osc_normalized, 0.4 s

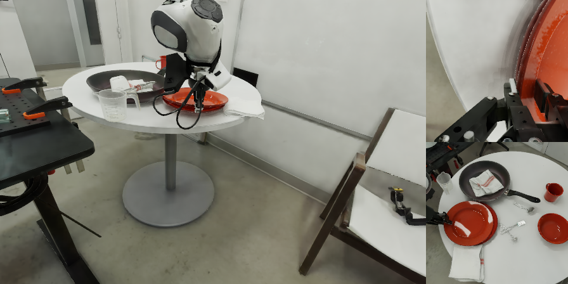R 552 -289 44, 35 33 -87, 61 63 49, 24. Camera 29 -756 340, 69 50 -53, 64 -76 11

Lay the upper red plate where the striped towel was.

[-0.004, -0.045, 0.057, 0.333, -0.328, -0.003, 1.00]
